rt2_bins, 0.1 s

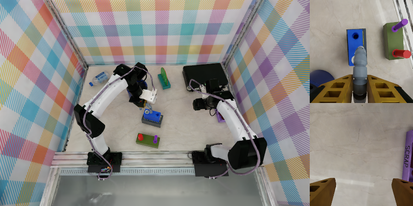R 269 -271 169, 37 4 -93, 13 -99 1, 69. L 244 64 241, -11 -32 -94, -94 34 0, 15. Camera -172 1 967, 50 1 -87, -1 -100 -1

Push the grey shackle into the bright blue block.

0 128 128 128 128 128 128 64 129 123 128 128 128 128 255
